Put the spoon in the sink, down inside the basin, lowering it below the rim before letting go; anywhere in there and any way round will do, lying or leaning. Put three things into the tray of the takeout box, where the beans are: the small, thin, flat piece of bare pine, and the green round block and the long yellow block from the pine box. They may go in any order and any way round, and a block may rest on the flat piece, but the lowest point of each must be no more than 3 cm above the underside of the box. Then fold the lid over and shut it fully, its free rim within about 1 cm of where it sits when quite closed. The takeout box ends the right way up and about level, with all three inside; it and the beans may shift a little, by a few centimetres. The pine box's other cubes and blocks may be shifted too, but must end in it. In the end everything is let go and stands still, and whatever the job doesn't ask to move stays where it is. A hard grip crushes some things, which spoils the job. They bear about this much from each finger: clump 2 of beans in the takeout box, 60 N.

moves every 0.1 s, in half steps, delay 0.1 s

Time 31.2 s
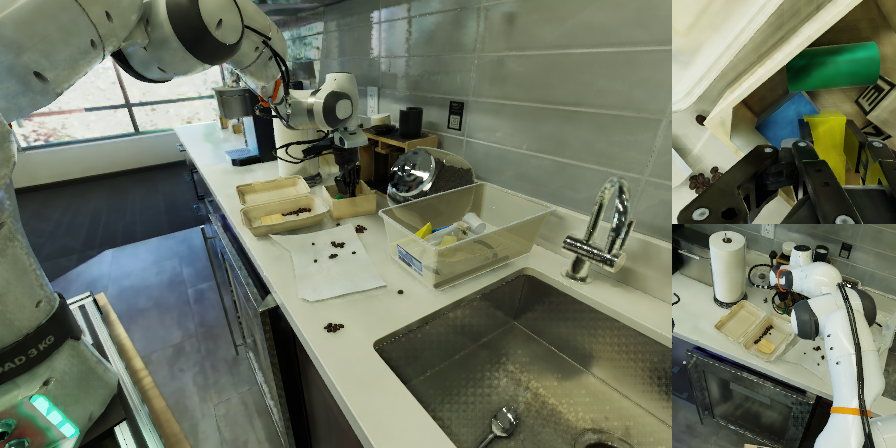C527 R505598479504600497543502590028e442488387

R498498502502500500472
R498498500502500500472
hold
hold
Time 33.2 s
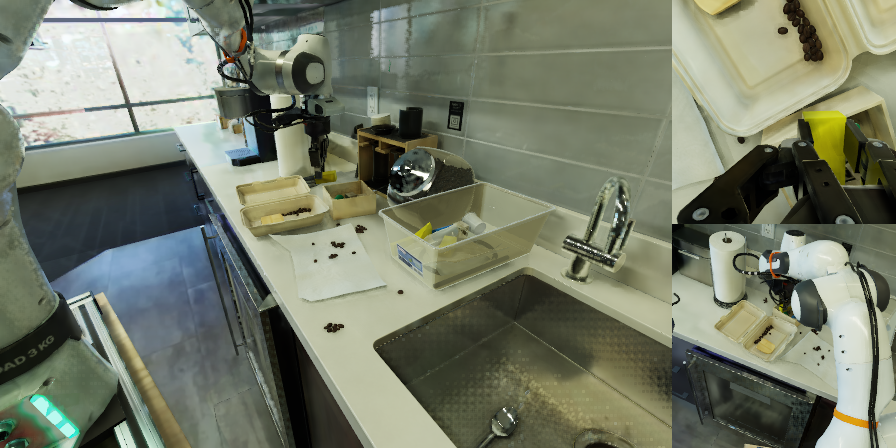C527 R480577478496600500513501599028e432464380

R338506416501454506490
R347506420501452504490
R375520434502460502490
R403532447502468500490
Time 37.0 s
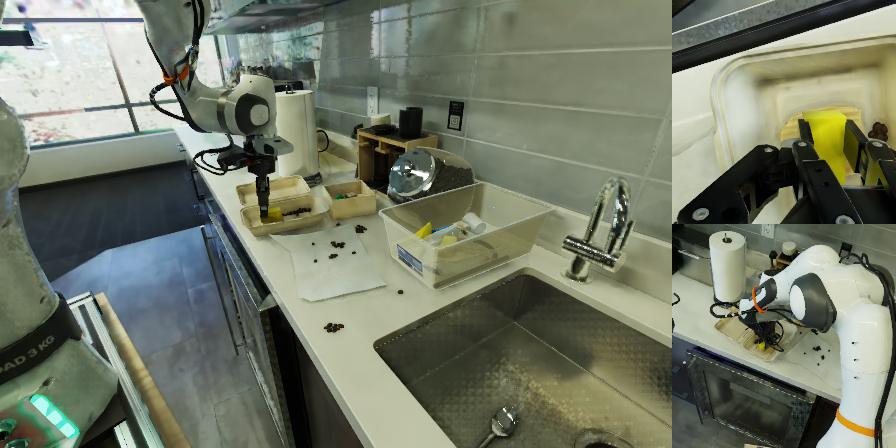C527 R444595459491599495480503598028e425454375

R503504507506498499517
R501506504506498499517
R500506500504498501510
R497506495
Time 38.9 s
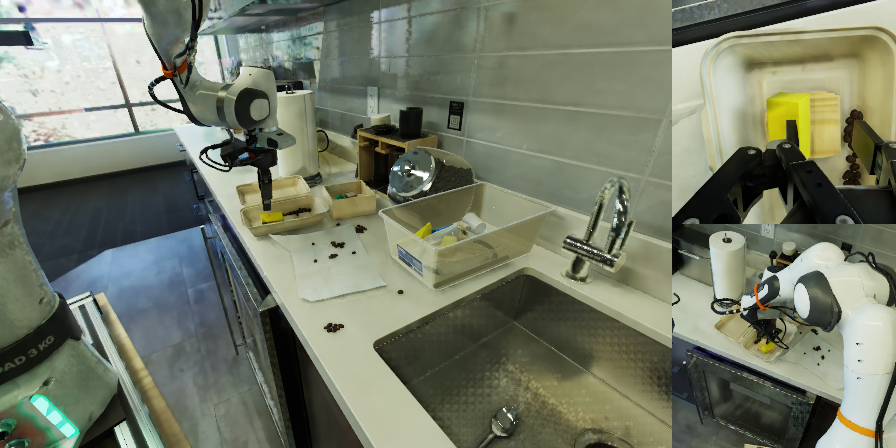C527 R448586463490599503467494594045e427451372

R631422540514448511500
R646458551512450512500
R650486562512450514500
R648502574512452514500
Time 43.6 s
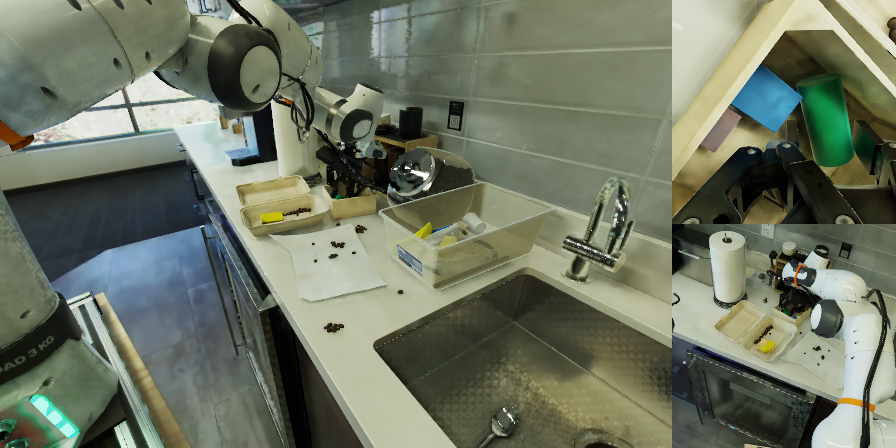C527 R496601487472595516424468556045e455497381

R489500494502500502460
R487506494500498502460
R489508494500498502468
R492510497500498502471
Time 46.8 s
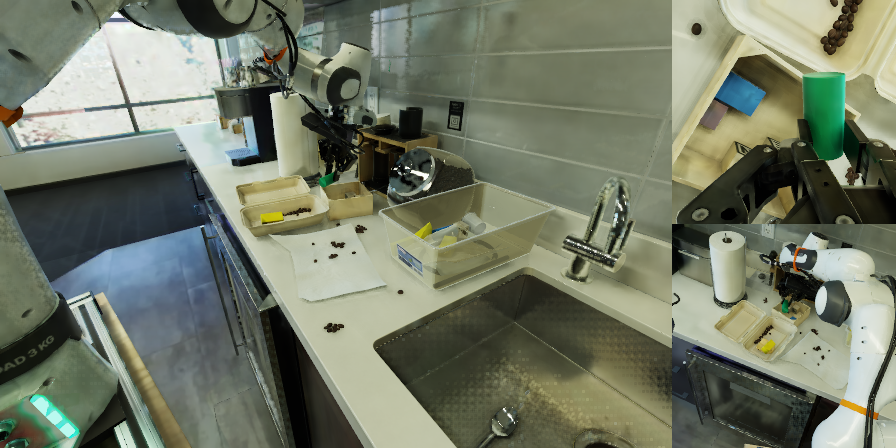C527 R488580483481598511433479571029e447473377

R387508412471546467490
R411520424481536470490
R458518448491524478490
R493512468497516483490
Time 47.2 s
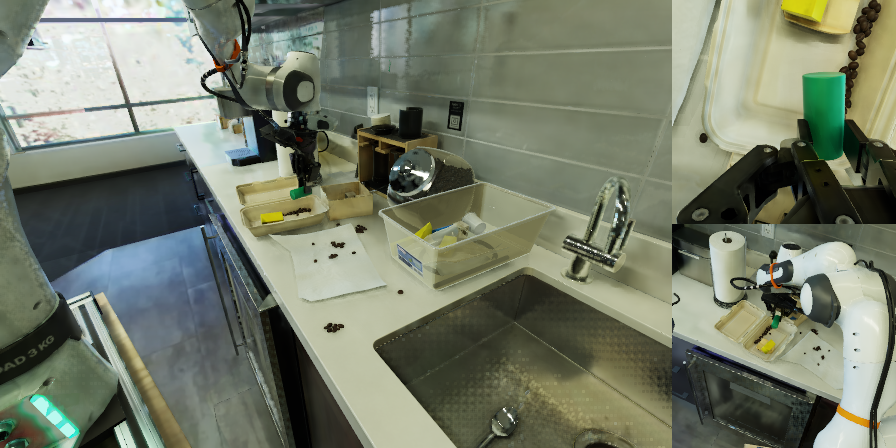C527 R469587472493600498445498584029e435462378

R514494488500512488490
R520478501504508490490
R518468511504506490490
R513466516506504491490
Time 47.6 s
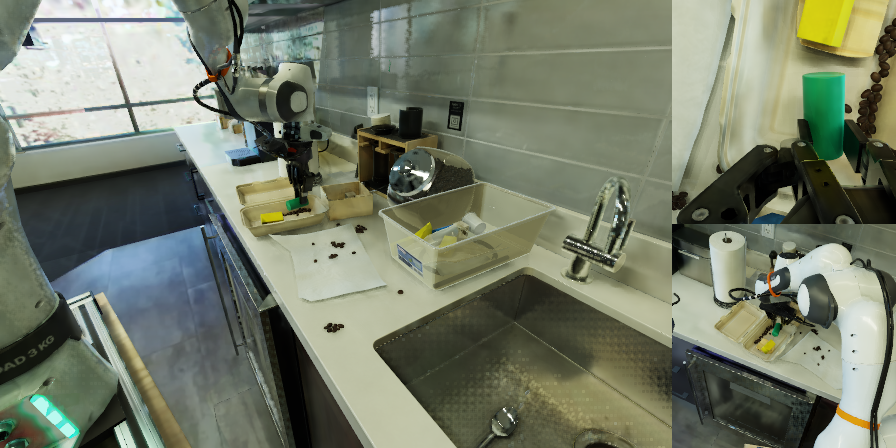C527 R469591468494600497448500586029e434461378

R513466516506504491490
R511466516506504491490
R508470512503502492490
R505478507501502494490
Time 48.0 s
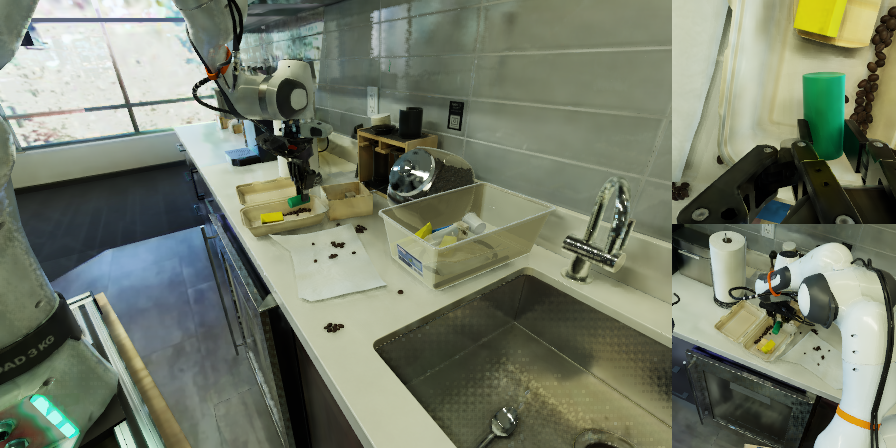C527 R471588470497600499449500586029e433460377

R502490502
hold
R500506498
R502506498
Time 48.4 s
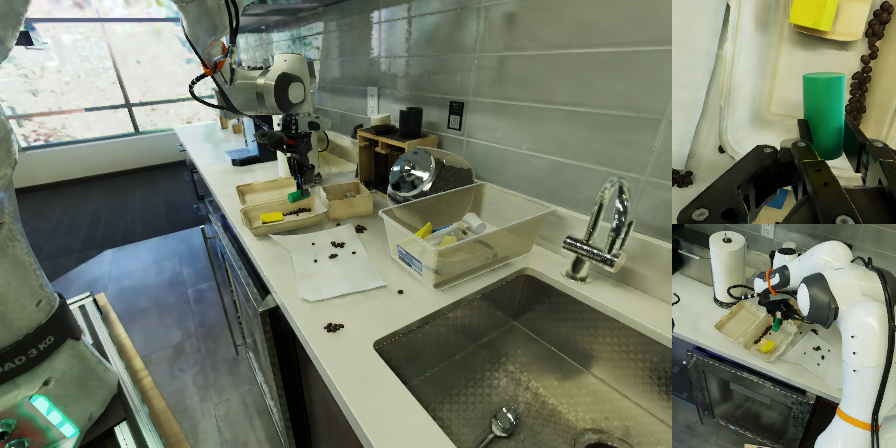C527 R471586470499600499450501587029e432459377

R502504500
hold
R499502504
R499502504
R499502504
R499502504
R499502504
R496522499499498504490
R492542497497498506490
R490558496499498506490
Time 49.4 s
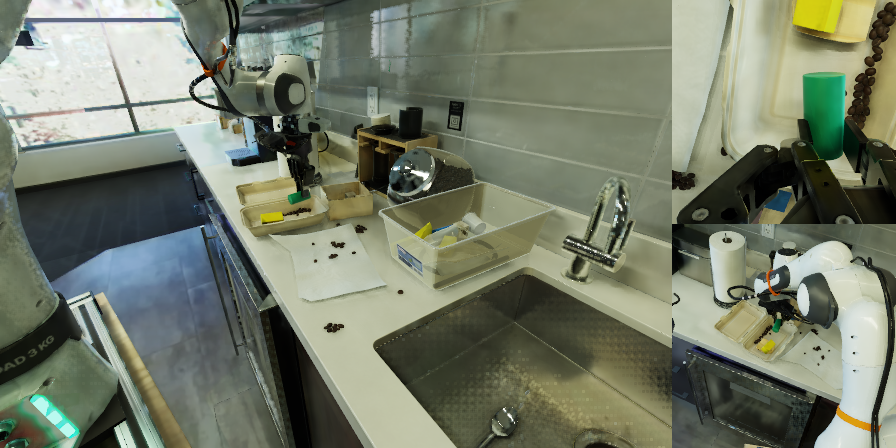C527 R471587469499600498450501587029e432459377

R492568501
R495558505
R497546506
R499526508
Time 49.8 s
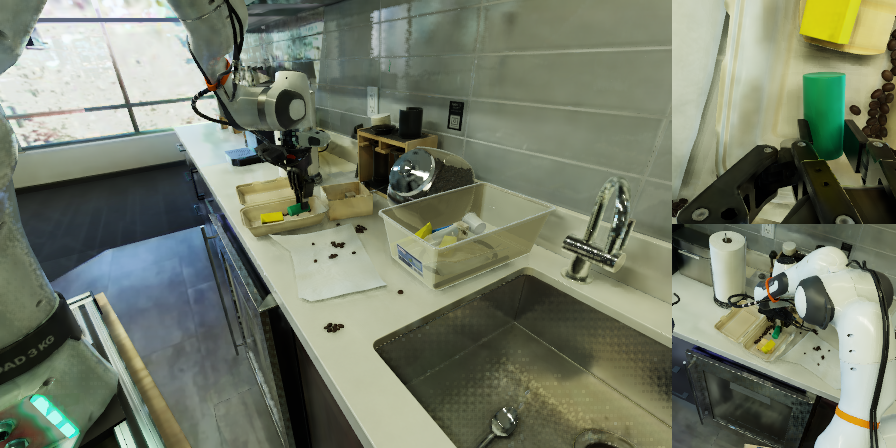C527 R469597468498600497450502587029e433463379

R500510510
R500502512
R500500512
R500500512501500504517
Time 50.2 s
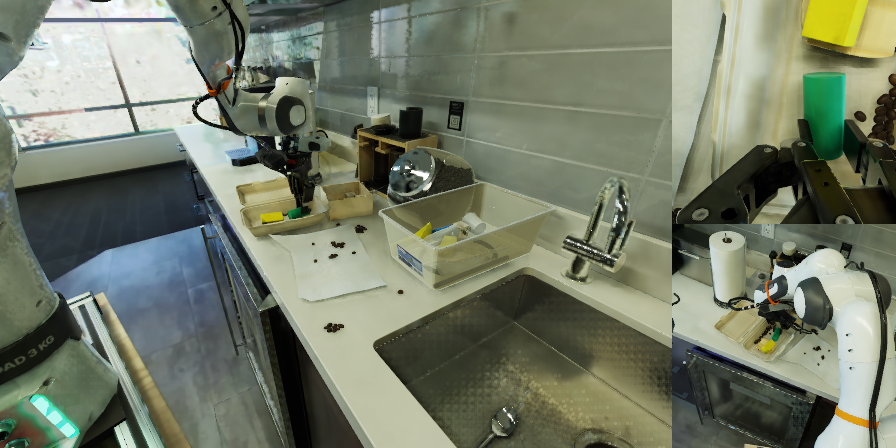C527 R469598468498600497450502587029e434464380

R500500510501500504517
R499502508501500504517
R499504504501500504510
hold
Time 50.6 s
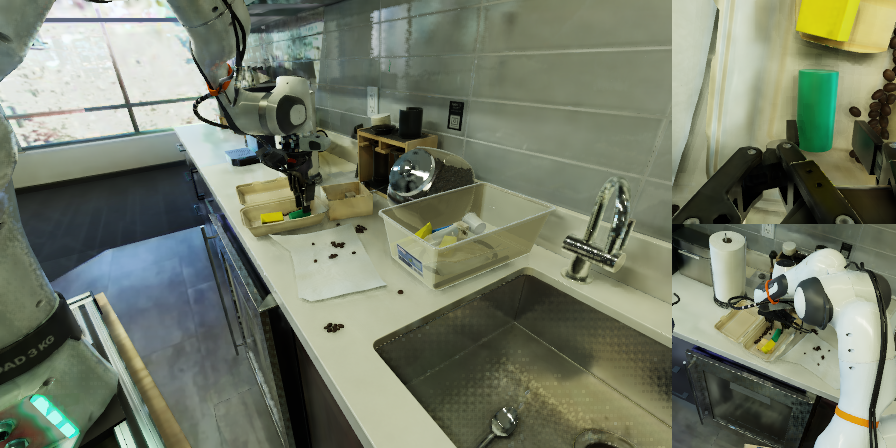C527 R470598469497600498450501587046e434465380

hold
hold
hold
R496498499
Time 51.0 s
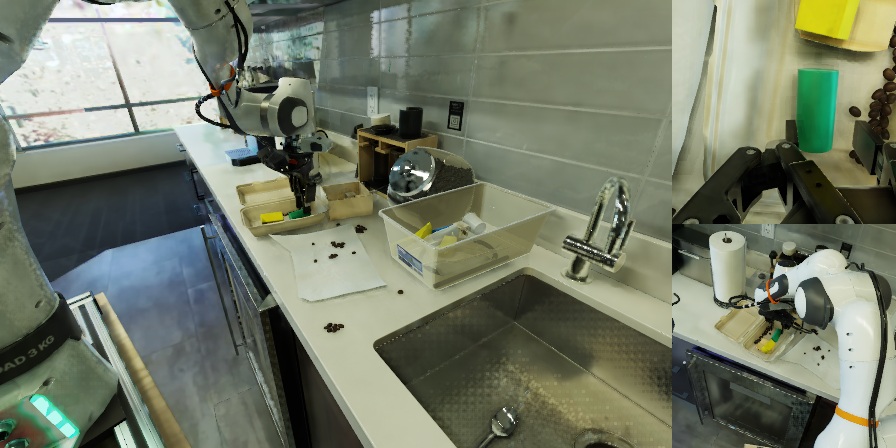C527 R470598469496600498450500587046e435465380

hold
hold
hold
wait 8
R500464498498496498500
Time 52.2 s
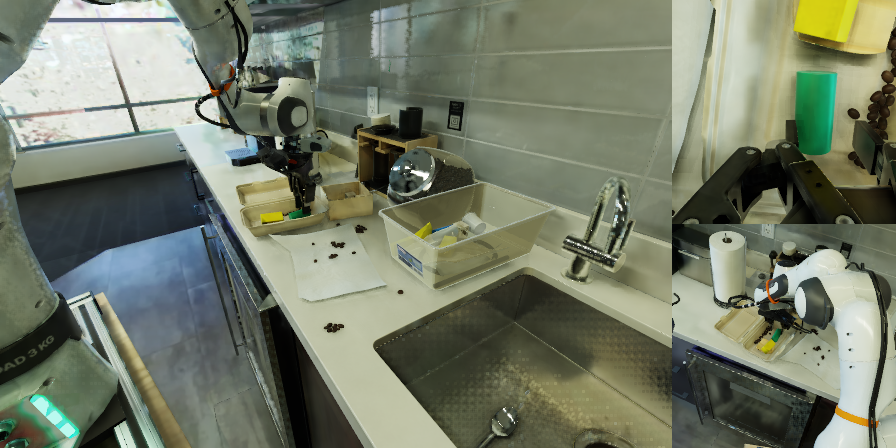C527 R469598469496600498450500586046e434465380

R500430498497494495500
R483392505492476485515
R468368509489460472515
R447386513486444461517
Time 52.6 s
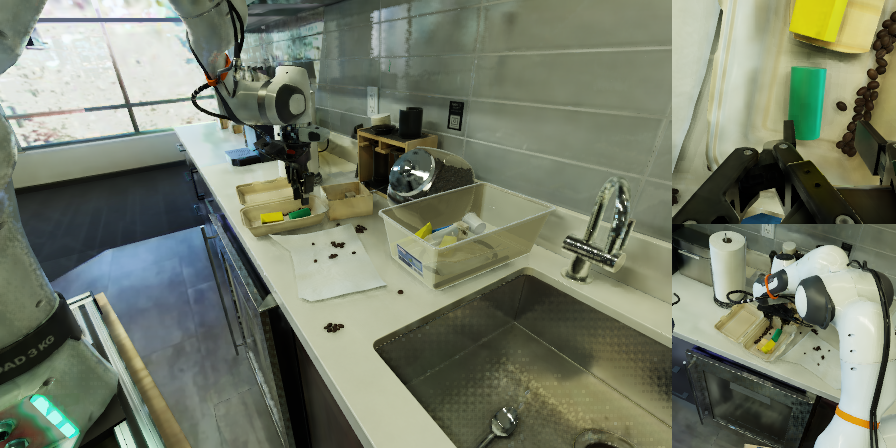C527 R468587471500600495443504582058e431461379

R432416517483438455508
R418454519482434452510
R410480519482434452500
R407492523484434453508
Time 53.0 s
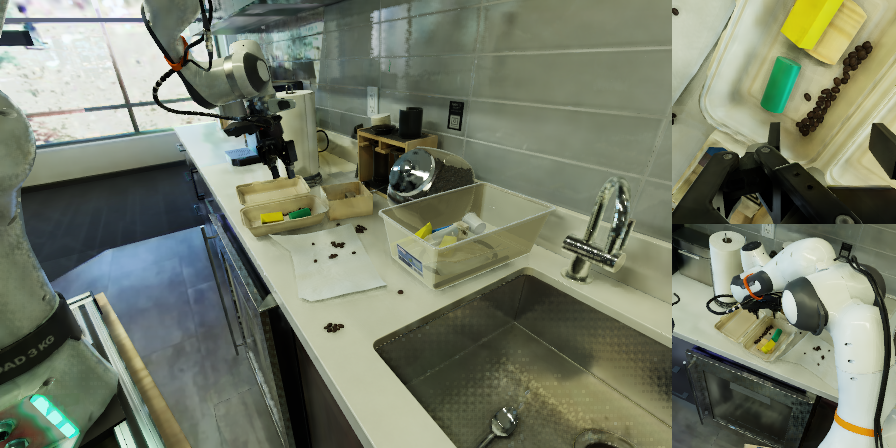C527 R456576476521597491424522561069e420456378

R406494529484436453500
R407494533486436451508
R408496539486436451500
R411500544486436451508
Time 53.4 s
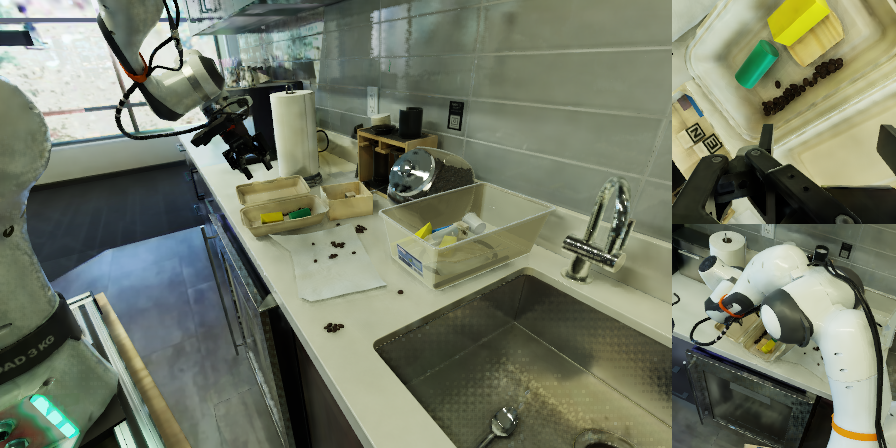C527 R437574481548588496415547525080e406457380

R415502549486436453500
R421512558488438449507
R424522566491438448500
R431550582498446441500
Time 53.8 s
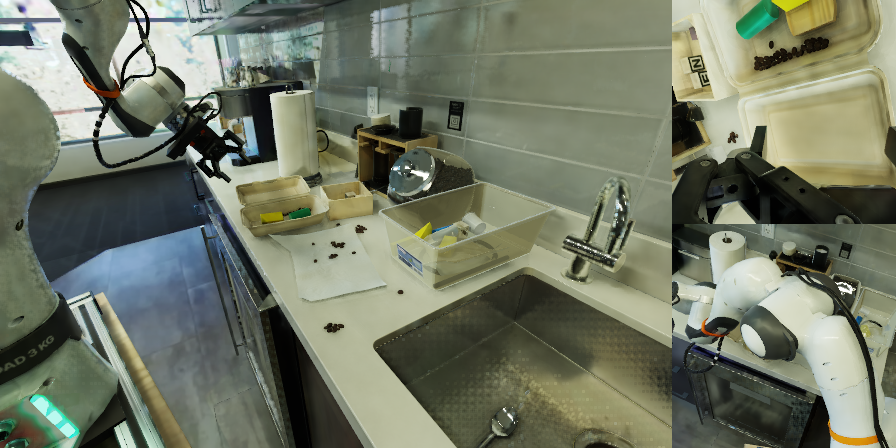C527 R423574487567574508426567495088e394462382

R435576595507452436500
R460588595512462443500
R481592590514470454500
R504572574511480469500
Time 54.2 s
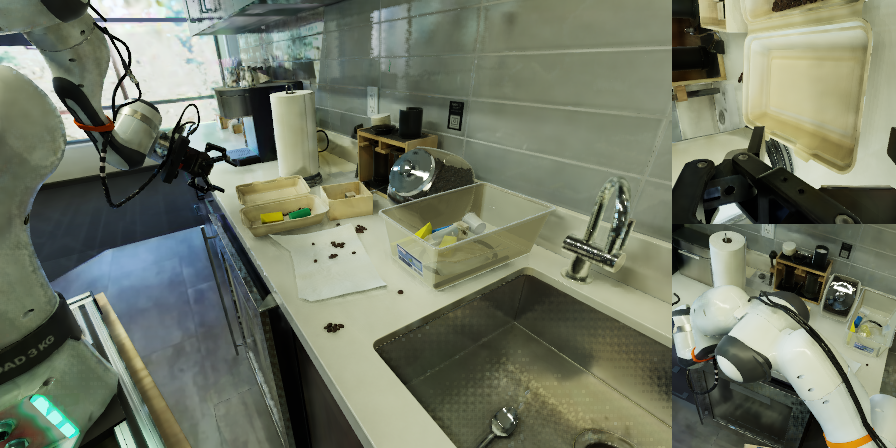C527 R415582495580555523448583483088e384473387

R520548560509488483500
R517524545508494491500
R507510532507494497500
R498508522504494499500
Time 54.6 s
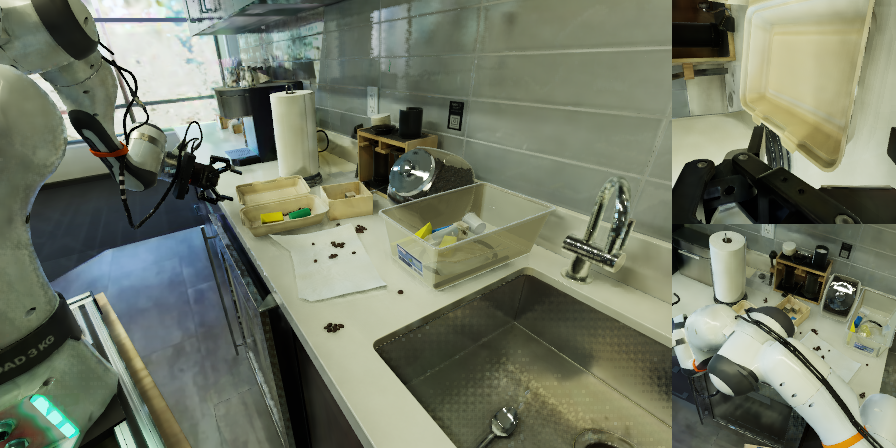C527 R418589502584546528457589484088e381485390

R495508515504494499500
R494512511502494498500
R496514510
R497514508
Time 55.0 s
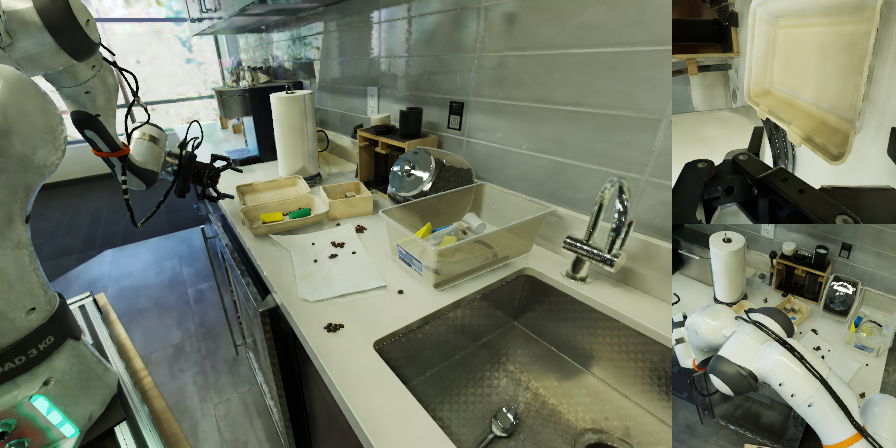C527 R418589503584545530458589483088e381486391

R495512505
R495508505
R495504503
R495502503
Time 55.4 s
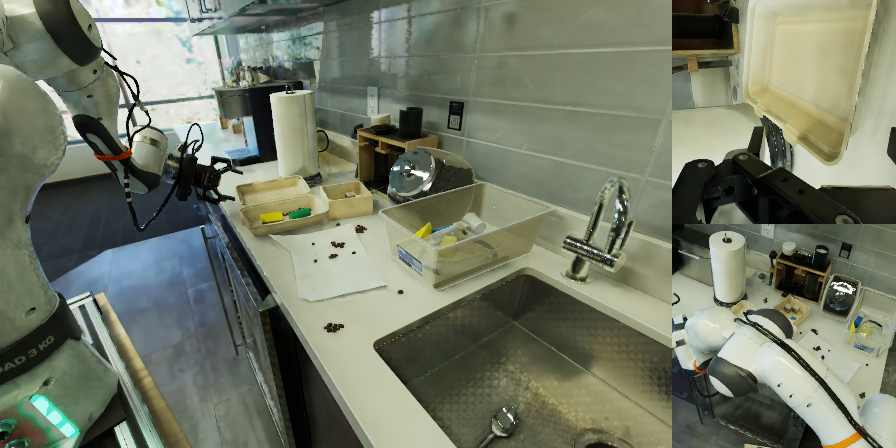C527 R418590503584544531459590484088e381487391

hold
hold
hold
hold
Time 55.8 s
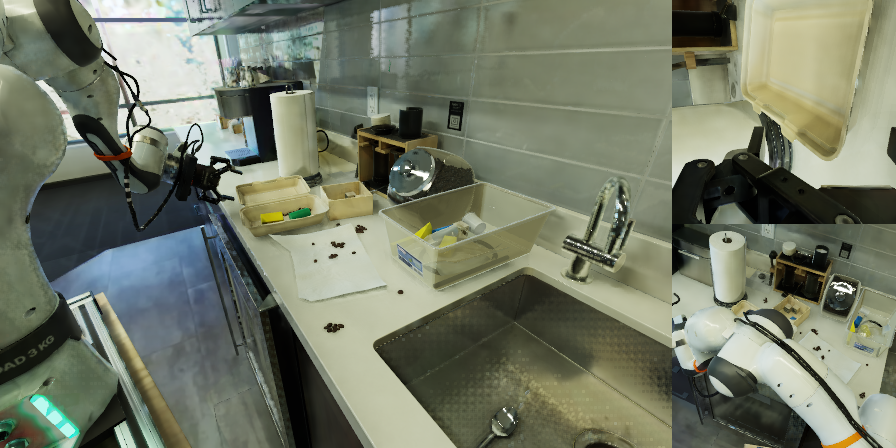C527 R417590504584545531458589484088e381487391

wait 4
R519502505
R540506513
R559510520
R571514526
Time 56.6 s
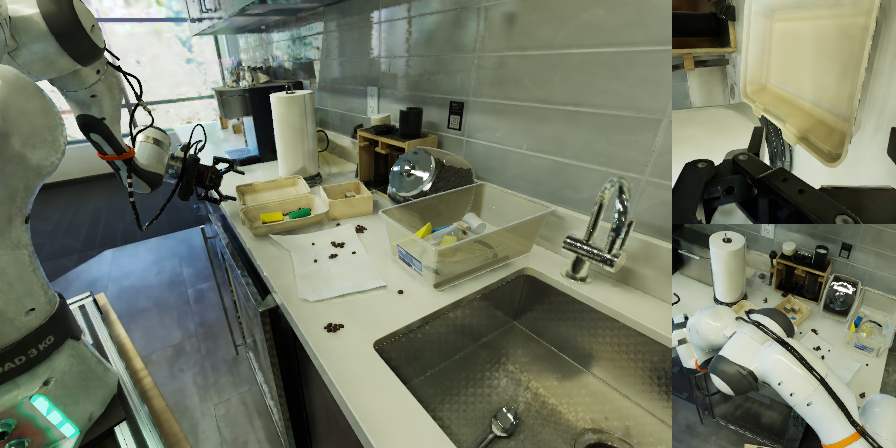C527 R421591505583546531457589484088e383487392

R561514524
R547514524
R521480518
R504448515
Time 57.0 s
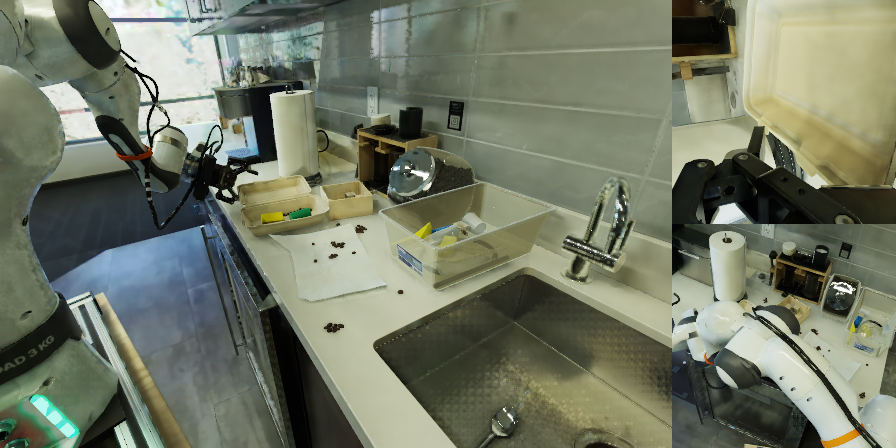C527 R430592507583546530456589485088e387488393

R497414506
R497392491
R503382468
R512382443495500495500
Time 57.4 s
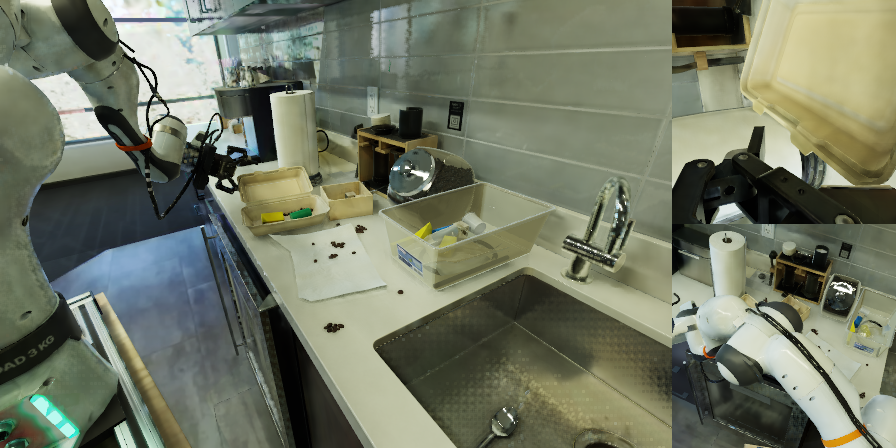C527 R429580510583546533456589486088e388482391

R520392418495502495500
R525400401492502497500
R531414386492502497500
R533426376494502497500
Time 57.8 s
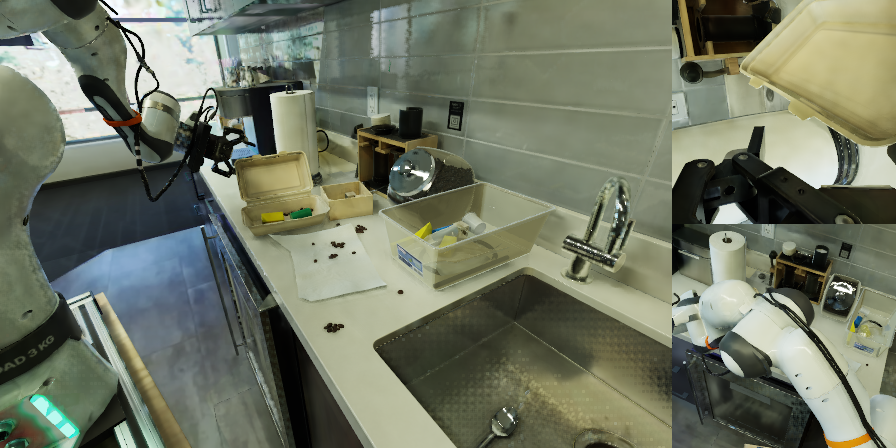C527 R432566503583545532457589485088e389468385

R537444366
R538458360
R538476358
R540490361
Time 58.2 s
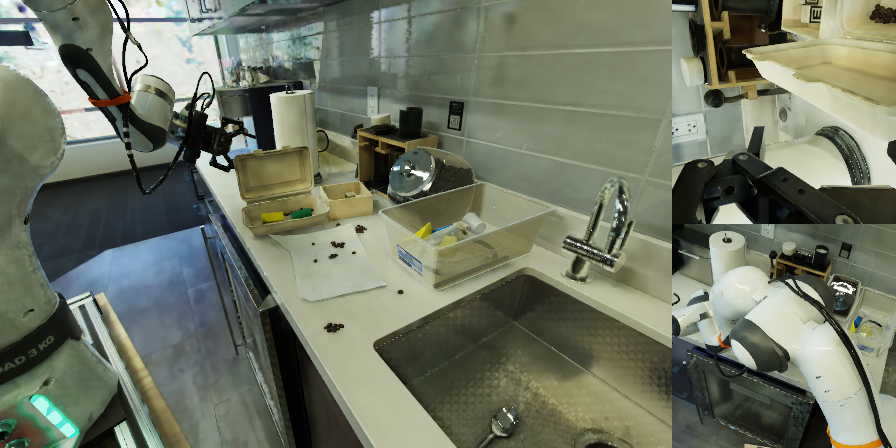C527 R437560488584544531459590485088e391455377

R539506365
R538516369
R535530376
R531540386
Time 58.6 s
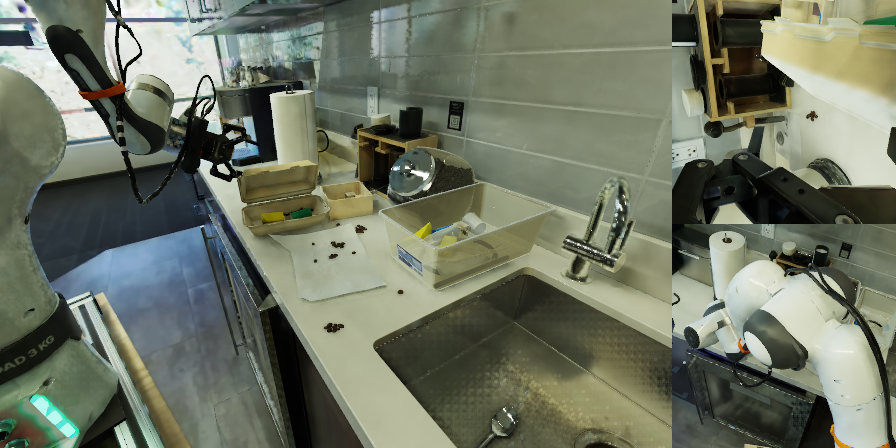C527 R443563471584545531458589484088e393448371

R529550401
R524554415
R520542439
R517532458
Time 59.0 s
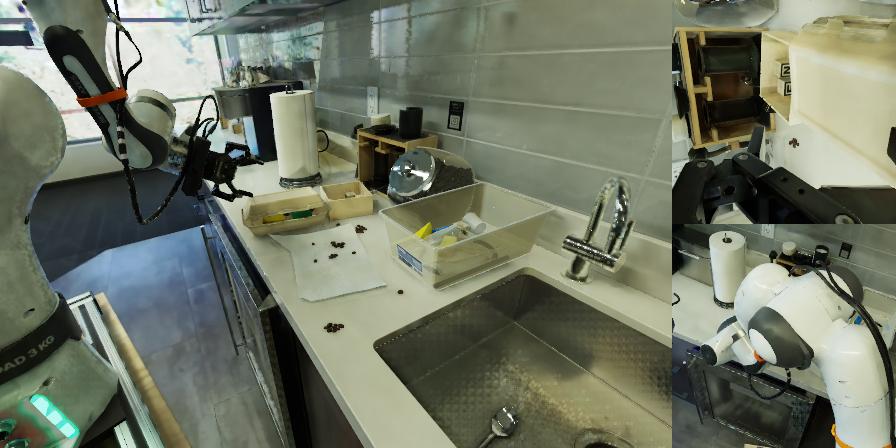C527 R446573458583546531457589483088e394446369

R514516478
R512504490
R511496496
R511494498
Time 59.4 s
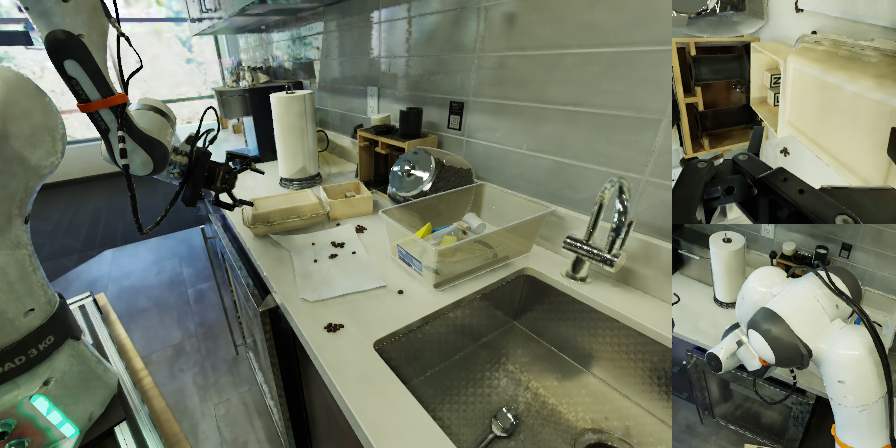C527 R447575455583546531457589483088e394447370

R510494500
R511494498
R508494499
R504496499
hold
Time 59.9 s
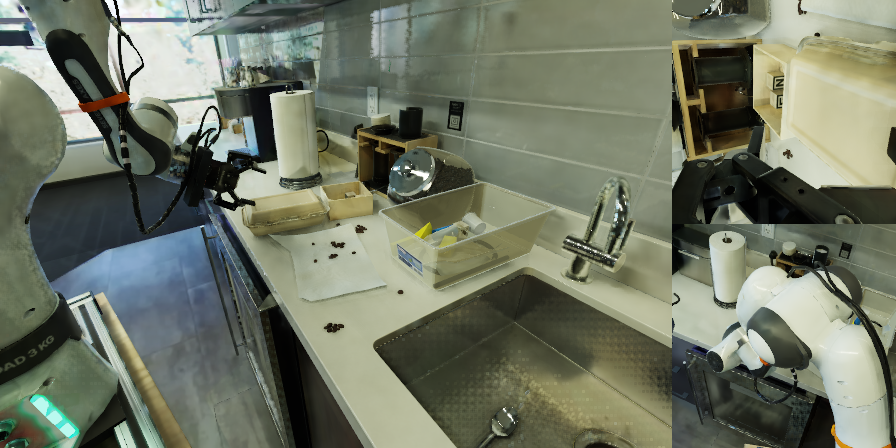C527 R448575455584545531457589484088e394447370

hold
hold
R484466497493500515500
R468430495489500531500
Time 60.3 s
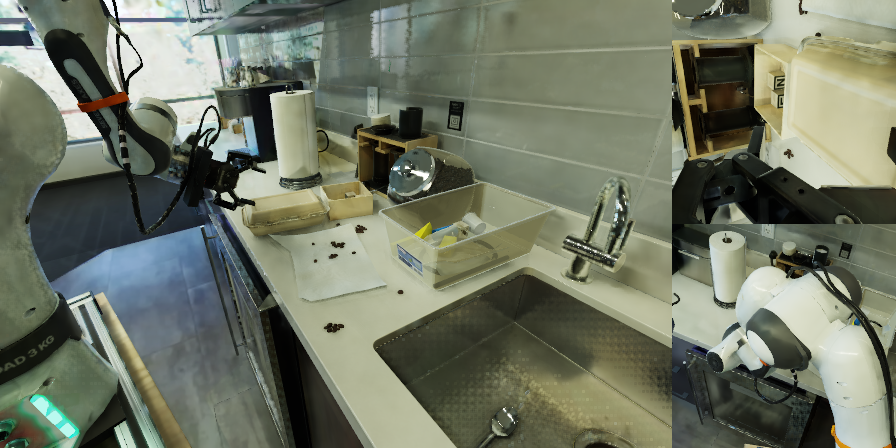C527 R447575456583546531457589484088e394445367

R455398490483500542500
R452374484482500550500
R461388479483500542500
R472414475486498532500
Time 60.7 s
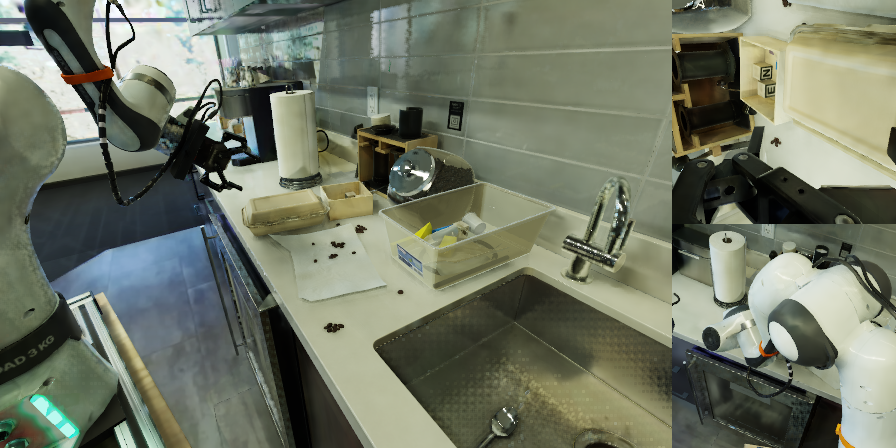C527 R441561457572564527440577479088e399438358

R482454477491498519500
R488484478492498511500
R491498482493498507500
R494502489493500505500
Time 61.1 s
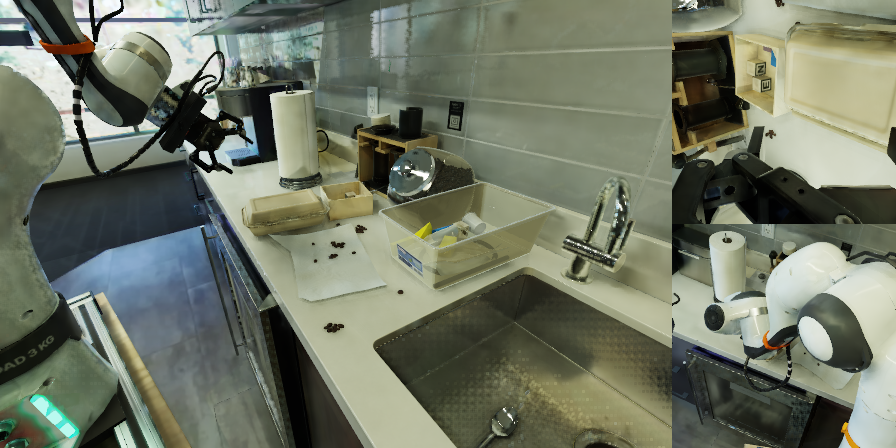C527 R439555455568569526435573477088e403433350

R497498491493500505500
R499496494493500503500
R501494496
R500492498
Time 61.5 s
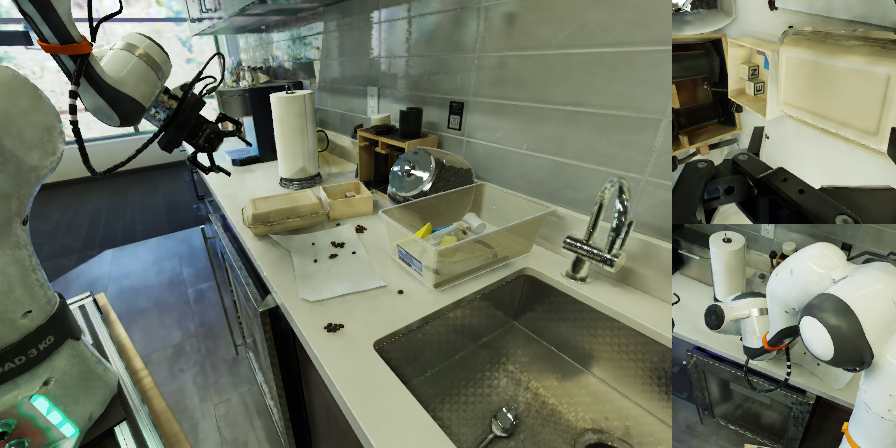C527 R438556454567570525434571476088e403433349

R500494500
hold
hold
hold
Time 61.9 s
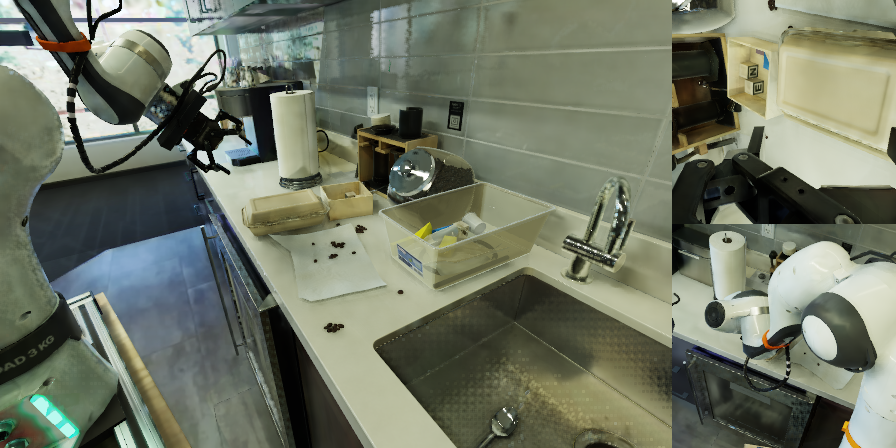C527 R438555454566571525434570475088e404432349

hold
hold
hold
hold
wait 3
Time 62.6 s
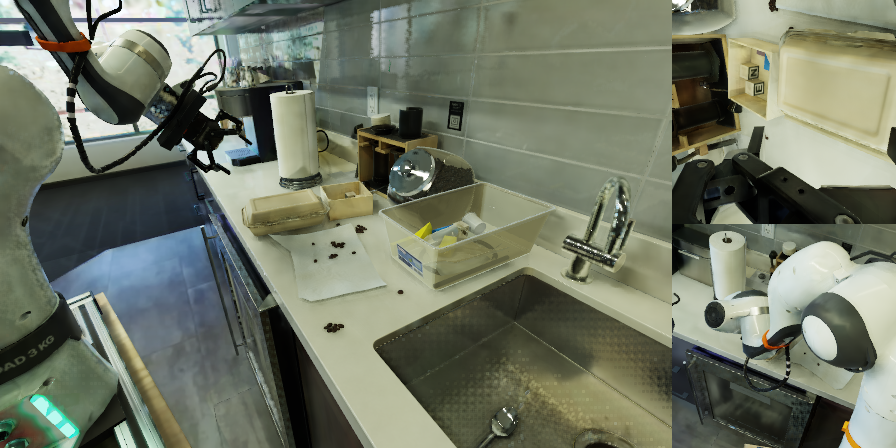C527 R439555454566571524434571475088e404432349

hold
hold
hold
hold
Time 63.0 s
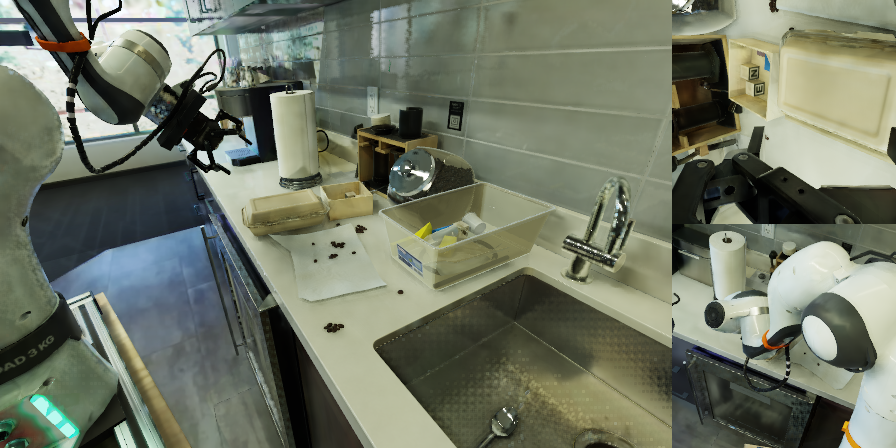C527 R439555454567571524434571475088e404432349

done
